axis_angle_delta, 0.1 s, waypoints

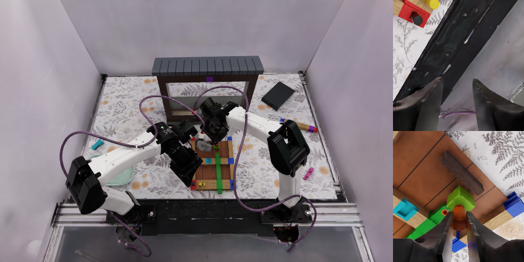R 296 -40 69, 18 21 -96, 71 -70 -2, 15. L 92 77 149, -25 -41 -88, -70 -55 46, 35. Camera -179 23 949, 51 2 -86, 0 -100 -2

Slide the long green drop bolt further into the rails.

right rotation: -0.94 0.20 -0.29 0.8; gripper: 0.0
left position: 1.6 -3.1 -3.6; rotation: 0.00 -0.40 -0.92 41.9; gripper: 4.3
